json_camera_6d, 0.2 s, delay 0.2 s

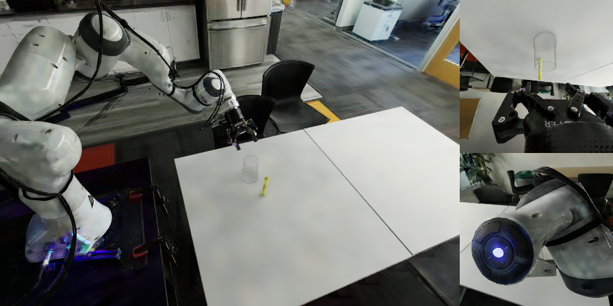R 78 -29 956, 44 90 2, 82 -41 40, 88. Camera 849, 1 -69 -72
{"arm": {"position": [0.078, -0.029, 0.956], "rotation": [-0.372, 0.157, 0.915, 0.819, -0.407, 0.404], "gripper": 0.088}}

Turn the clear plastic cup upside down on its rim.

{"arm": {"position": [0.079, -0.029, 0.957], "rotation": [-0.372, 0.159, 0.914, 0.818, -0.409, 0.404], "gripper": 0.088}}
